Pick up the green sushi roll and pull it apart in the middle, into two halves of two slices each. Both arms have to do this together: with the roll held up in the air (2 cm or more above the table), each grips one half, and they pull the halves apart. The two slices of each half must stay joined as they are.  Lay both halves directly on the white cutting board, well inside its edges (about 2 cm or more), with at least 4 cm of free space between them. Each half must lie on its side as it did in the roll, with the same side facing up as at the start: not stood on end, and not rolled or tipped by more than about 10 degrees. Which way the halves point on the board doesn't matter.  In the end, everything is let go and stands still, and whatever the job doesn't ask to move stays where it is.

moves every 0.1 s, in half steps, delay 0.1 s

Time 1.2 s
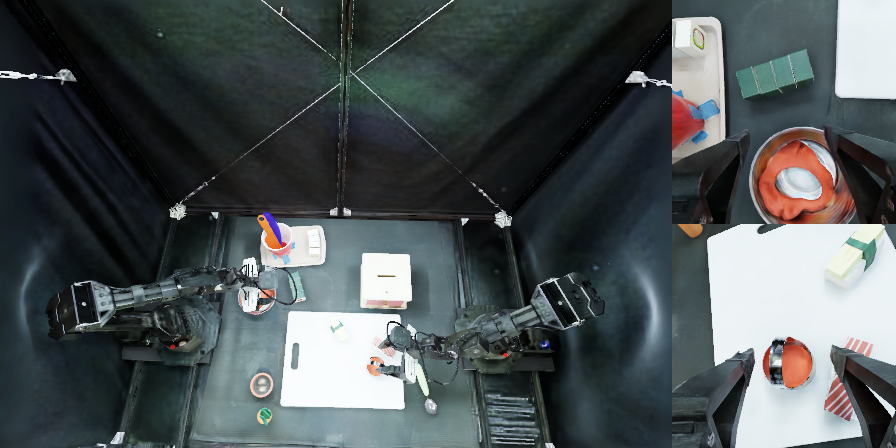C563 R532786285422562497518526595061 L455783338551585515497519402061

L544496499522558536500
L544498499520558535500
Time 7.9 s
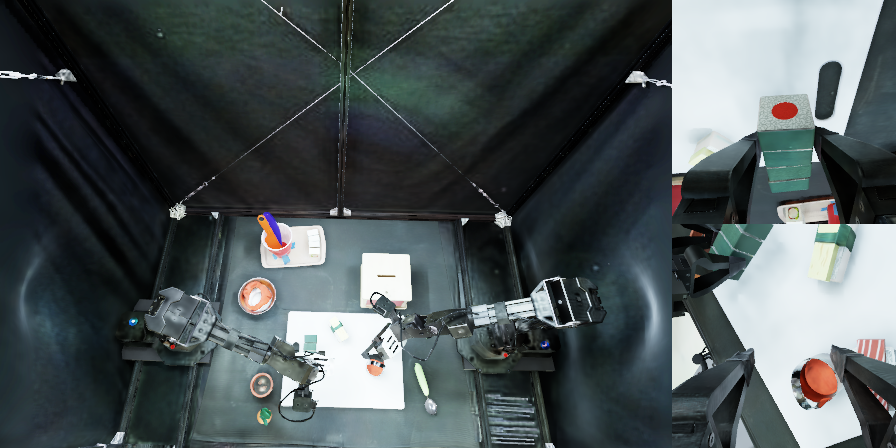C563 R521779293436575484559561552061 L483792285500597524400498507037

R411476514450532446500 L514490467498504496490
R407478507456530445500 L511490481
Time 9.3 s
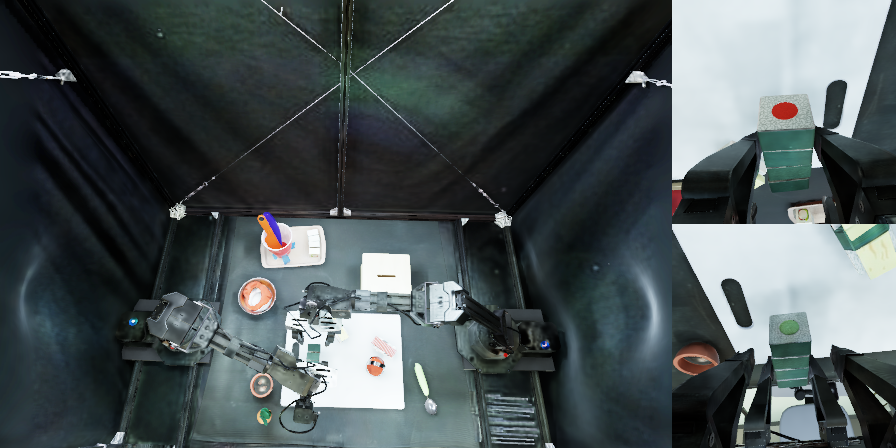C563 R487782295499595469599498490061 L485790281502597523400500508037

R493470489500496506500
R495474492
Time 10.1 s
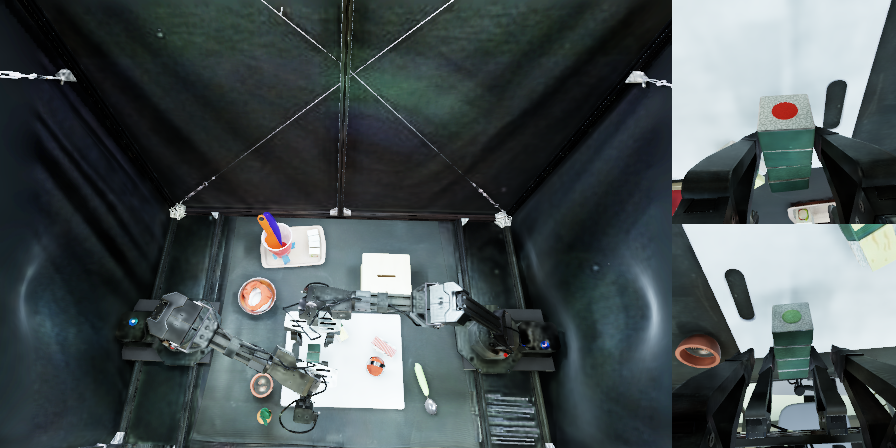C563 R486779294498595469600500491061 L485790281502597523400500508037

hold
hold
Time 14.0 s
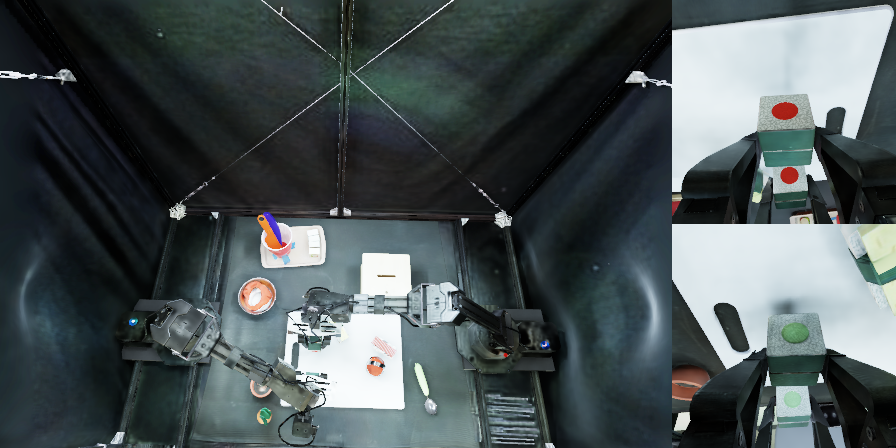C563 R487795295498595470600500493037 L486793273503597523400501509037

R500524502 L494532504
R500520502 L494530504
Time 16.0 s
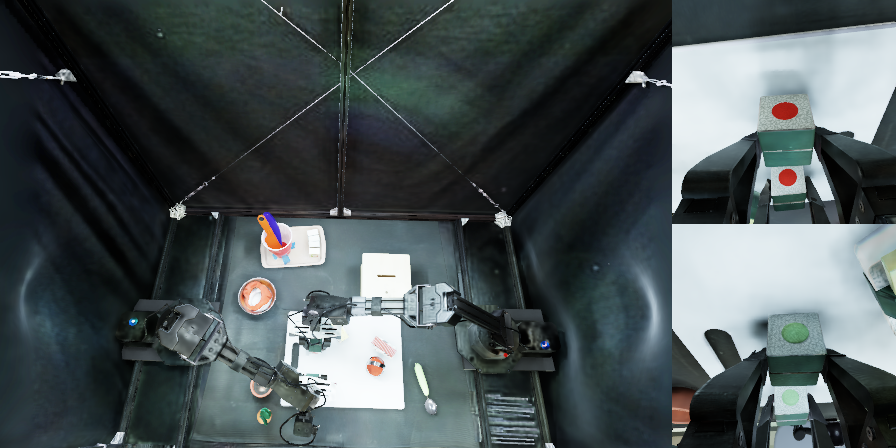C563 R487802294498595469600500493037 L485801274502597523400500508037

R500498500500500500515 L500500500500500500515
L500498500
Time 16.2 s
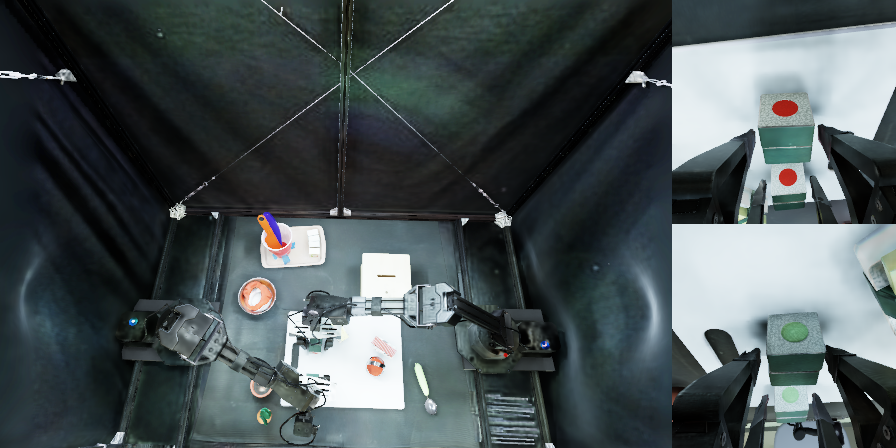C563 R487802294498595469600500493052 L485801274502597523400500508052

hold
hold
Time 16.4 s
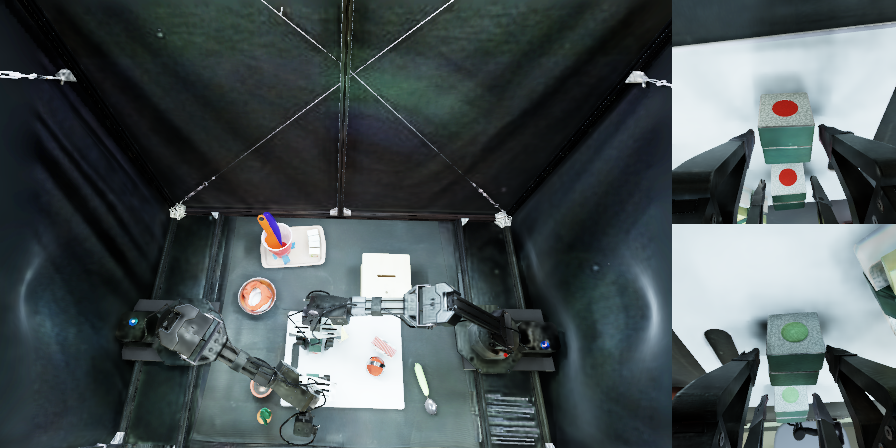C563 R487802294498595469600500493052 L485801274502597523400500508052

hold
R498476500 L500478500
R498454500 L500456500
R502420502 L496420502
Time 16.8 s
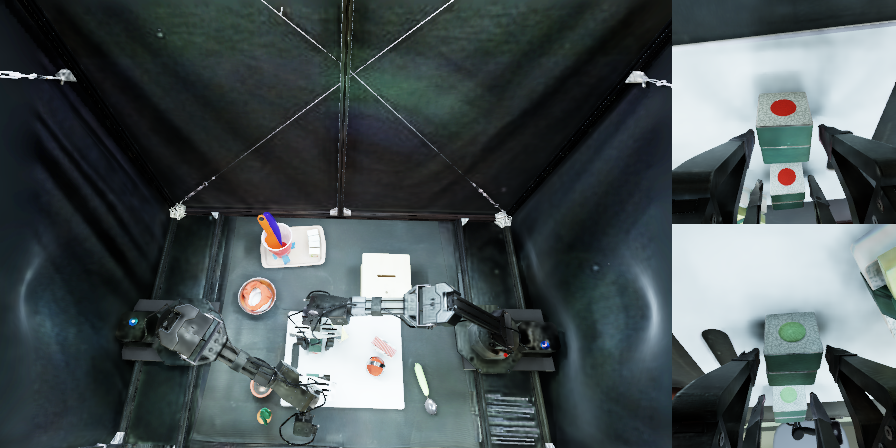C563 R488801294500595469600498494052 L484801274500597524400498508052

R502388502 L498388498
R522372506502500506500 L482376503496502494500
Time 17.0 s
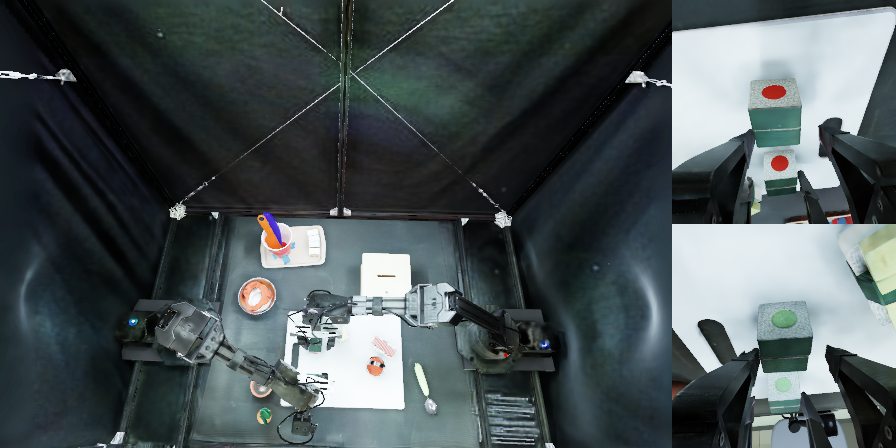C563 R489795294501595468600497494052 L483793275500597525400498507052

R538372507501500508500 L465378510496502496500
R548398507 L459400511496502496500
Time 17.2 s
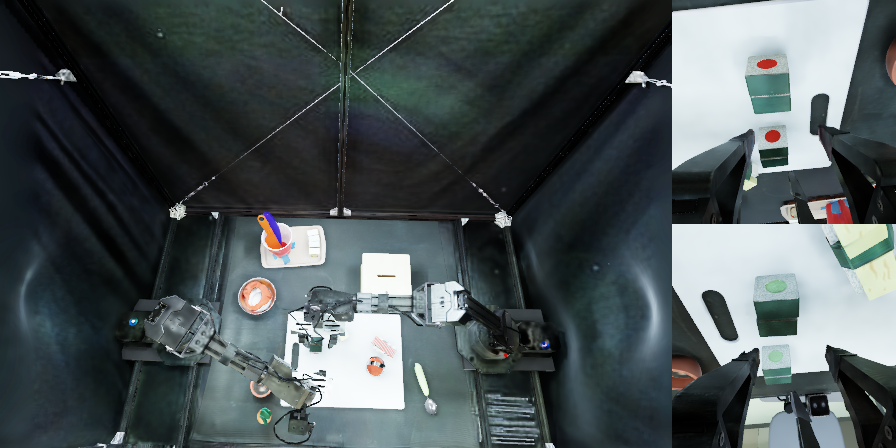C563 R491784294500595469600499495052 L480783276501597524400499507052

R547426509 L453428511
R532460506 L470460506
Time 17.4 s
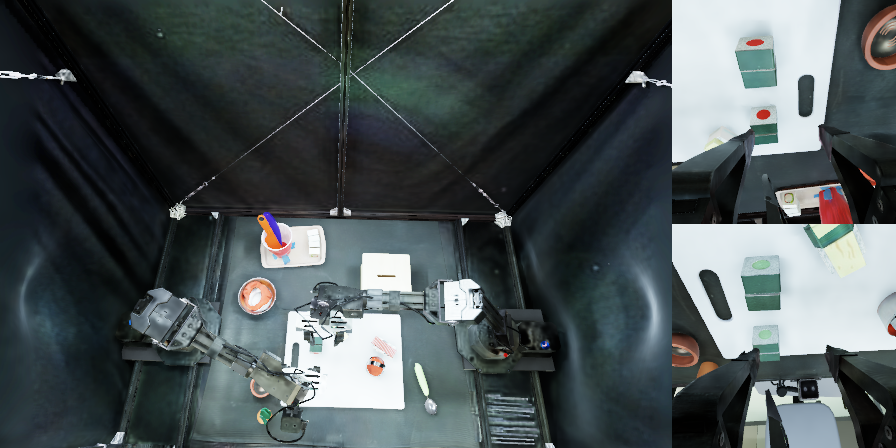C563 R496777294499595469600500495052 L476777277501597524400500507052

R514480505 L486478499
R504490504 L494490498
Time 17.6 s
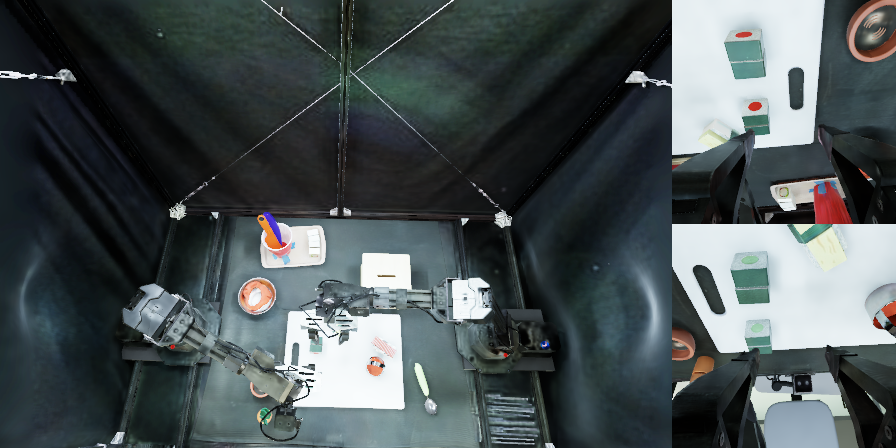C563 R497776294498595469600500495052 L475775278501597524400500507052

R502492506 L496492498
R502492506 L498492496
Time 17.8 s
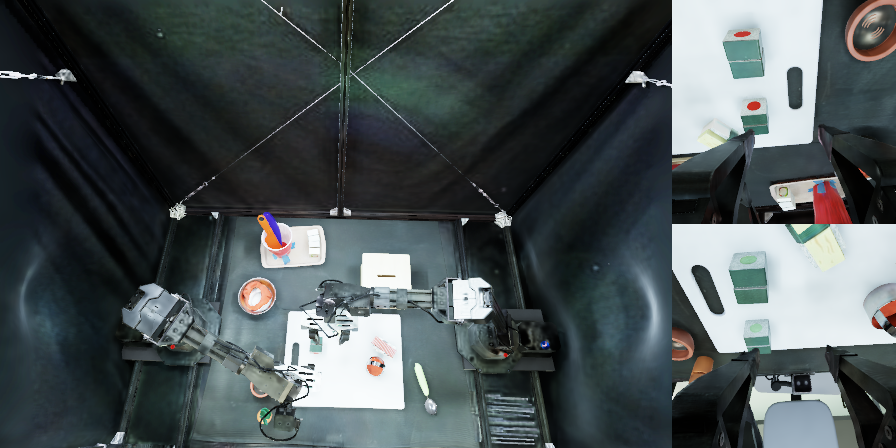C563 R497776294499595469600500495052 L475775278501597524400500507052

R502492504 L498492496
R500494504 L498494496
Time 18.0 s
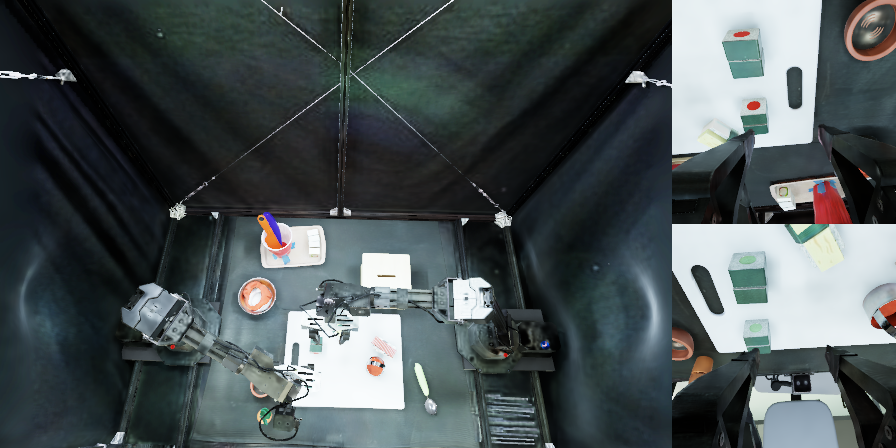C563 R498775295498595469600500495052 L475775278502597524400500507052

R498494502 L500494498
R498498500
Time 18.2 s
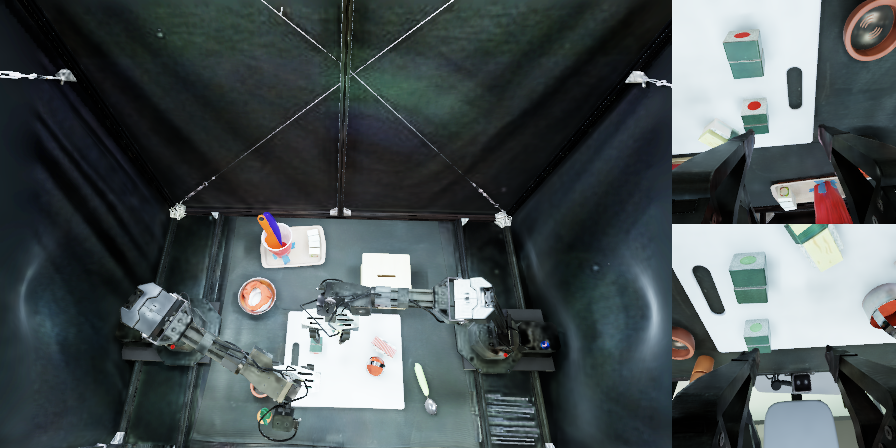C563 R498775295498595469600500494052 L474774277502597523400500508052

hold
hold
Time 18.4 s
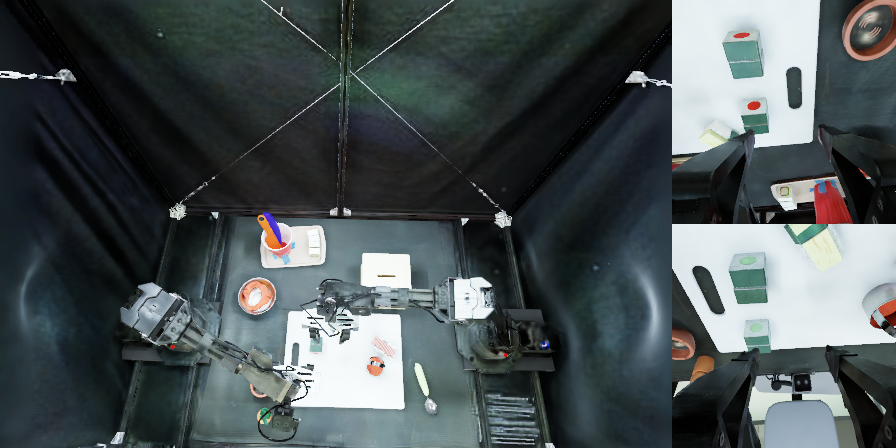C563 R498775295498595469600500494052 L474774277502597523400500508052

hold
hold
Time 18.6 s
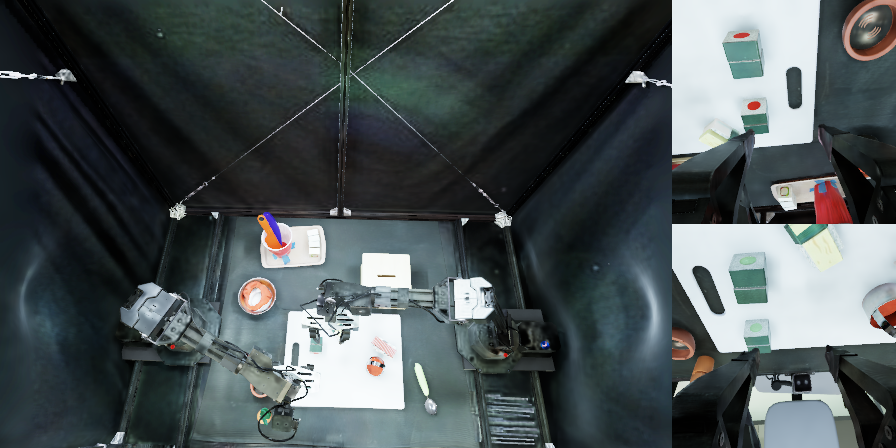C563 R498775295498595469600500494052 L474774277502597523400500508052

hold
hold
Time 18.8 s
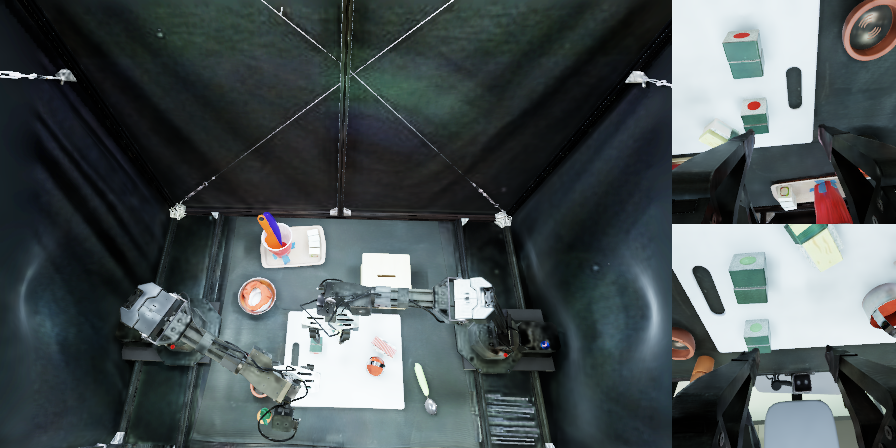C563 R498775295498595469600500494052 L474774277502597523400500508052

hold
hold
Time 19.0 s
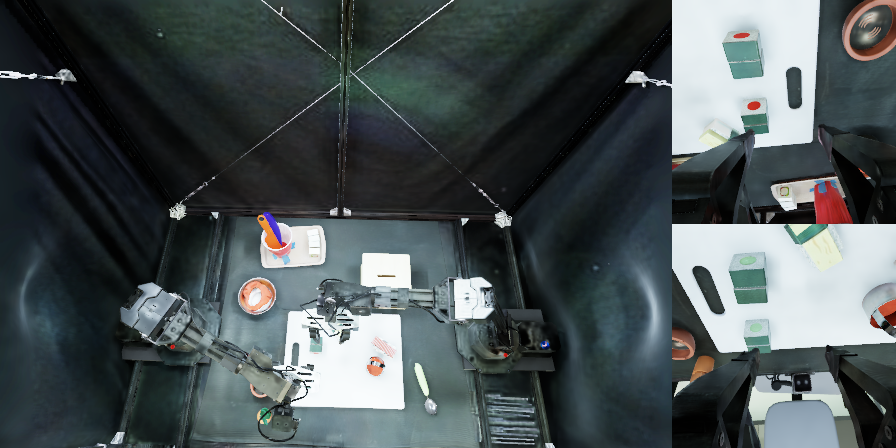C563 R498775295498595469600500494052 L474774277502597523400500508052

hold
hold
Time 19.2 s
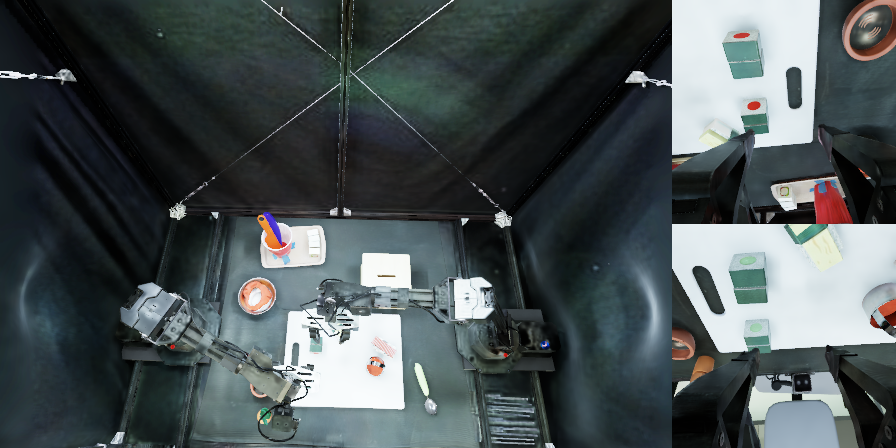C563 R498775295498595469600500494052 L474774277502597523400500508052

hold
hold
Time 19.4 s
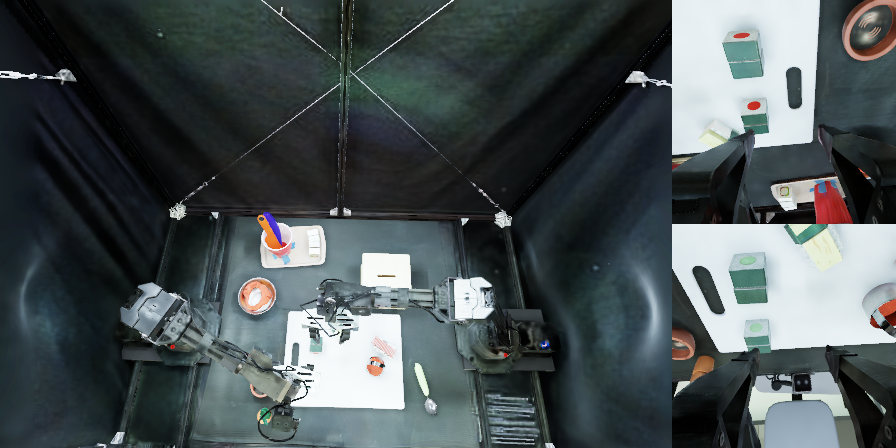C563 R498775295498595469600500494052 L474774277502597523400500508052

done
